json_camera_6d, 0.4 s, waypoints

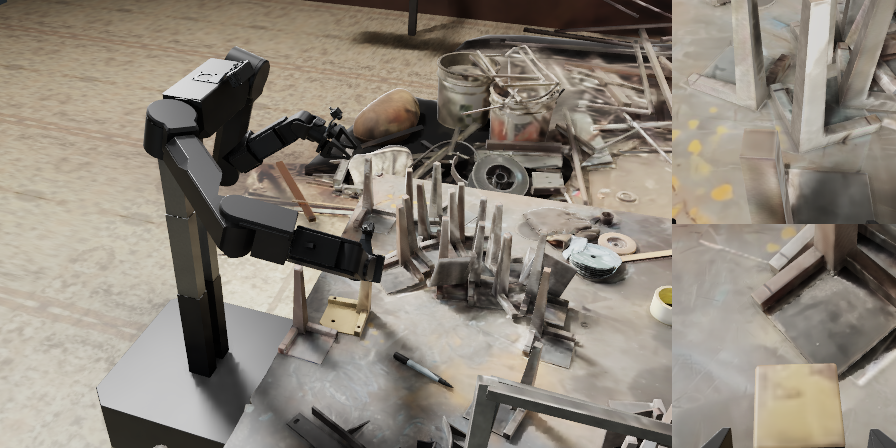R 82 105 1763, 25 7 97, 95 18 -26, 48. L 43 -220 2138, 86 51 -1, -32 53 -78, 63. Camera 1234, 0 -83 -56
{"right": {"position": [0.082, 0.105, 1.763], "rotation": [0.189, -0.982, 0.017, 0.949, 0.178, -0.262], "gripper": 0.048}, "left": {"position": [0.043, -0.220, 2.138], "rotation": [0.387, -0.677, -0.625, -0.325, 0.535, -0.780], "gripper": 0.063}}

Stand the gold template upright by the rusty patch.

{"right": {"position": [0.081, 0.102, 1.772], "rotation": [0.186, -0.982, 0.006, 0.953, 0.179, -0.246], "gripper": 0.000}, "left": {"position": [0.043, -0.220, 2.138], "rotation": [0.388, -0.677, -0.626, -0.325, 0.535, -0.780], "gripper": 0.064}}
